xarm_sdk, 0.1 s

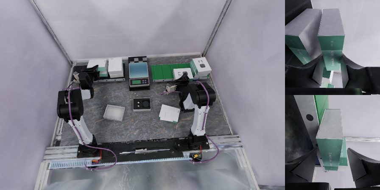R 451 -317 90, 100 4 -7, 7 0 100, 73. L 538 300 148, 98 2 -20, 20 0 98, 36. Camera -175 2 968, 50 -2 -87, -6 -100 -2
right.set_servo_cartesian([451.2, -317.0, 90.2, 94.0, 0.0, 92.5])
right.set_gripper_position(743)
left.set_servo_cartesian([538.2, 299.7, 147.9, 101.4, -0.3, 91.1])
left.set_gripper_position(363)

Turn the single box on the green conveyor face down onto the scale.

right.set_servo_cartesian([451.2, -317.4, 89.2, 94.0, -0.5, 92.5])
right.set_gripper_position(300)
left.set_servo_cartesian([538.2, 299.1, 143.5, 101.4, 0.2, 90.6])
left.set_gripper_position(0)
